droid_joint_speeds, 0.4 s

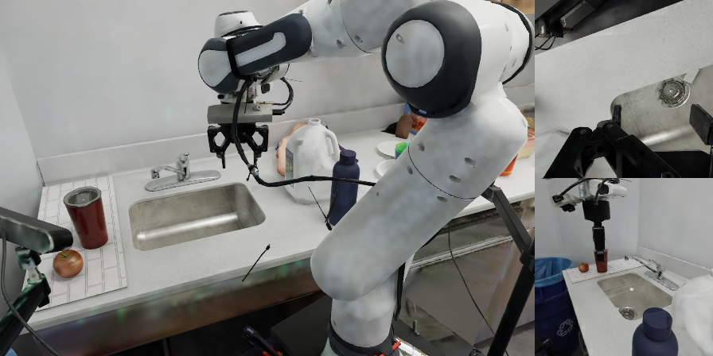R joints 11 -27 -9 -139 -5 113 38, 408 7 230, 0 1 -100, 55 84 1, 71. Camera -328 443 675, 71 -50 -49, -58 -82 -1

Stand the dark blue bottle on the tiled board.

[-0.31, -0.23, -0.30, -0.02, -0.19, -0.18, -0.28, 0.19]
